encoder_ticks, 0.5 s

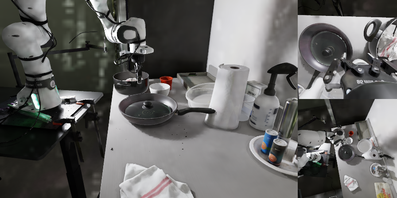R joints 11 16 21 -137 -15 150 26, 414 276 135, -1 -3 -100, -33 94 -2, 80. Camera 671 -777 503, -17 90 -41, 98 18 -1
2178,2230,2286,491,1875,3752,2347,80

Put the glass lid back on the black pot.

2100,2251,2249,487,1888,3797,2230,80
